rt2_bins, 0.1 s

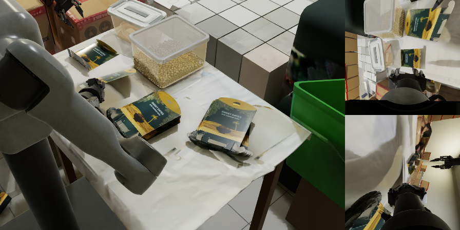R 364 182 78, 67 61 -42, 10 49 87, 3. L 439 479 174, 38 5 -93, -92 -10 -38, 59. Camera -142 -837 1033, 45 54 -71, 77 -64 0

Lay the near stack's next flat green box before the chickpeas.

0 127 126 118 116 131 127 204 128 128 128 128 128 128 86
